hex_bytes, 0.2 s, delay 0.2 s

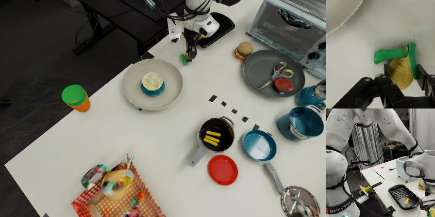R 120 632 586, 0 100 0, -5 0 100, 42. Camera 654, 0 89 45, 100 0 0

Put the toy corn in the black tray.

7368EB6FF80A7F9803FA9
